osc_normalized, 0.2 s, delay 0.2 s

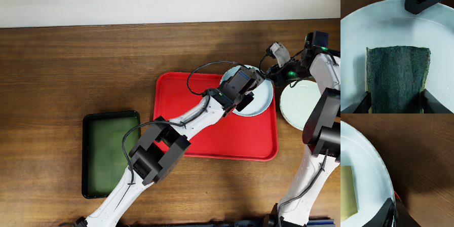R 496 -317 42, 32 41 -85, 54 -82 -19, 4. L 450 -230 31, 50 -50 -70, -76 -64 -9, 39. Camera 36 37 898, 36 -2 -93, -4 -100 0

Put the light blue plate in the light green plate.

[0.000, 0.000, 0.000, 0.000, 0.000, 0.000, 1.00, 0.086, -0.063, 0.012, -0.006, -0.012, 0.014, 0.39]
